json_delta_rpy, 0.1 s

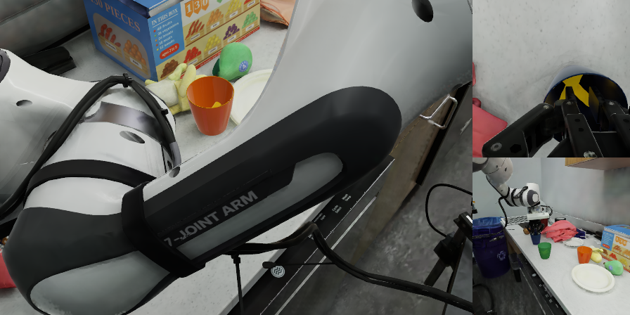R 619 309 57, 0 0 -100, -91 42 0, 20. Camera 338 438 612, 31 -57 -76, -88 -48 0

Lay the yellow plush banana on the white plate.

{"arm": {"position": {"x": 0.4, "y": 0.1, "z": 8.3}}}
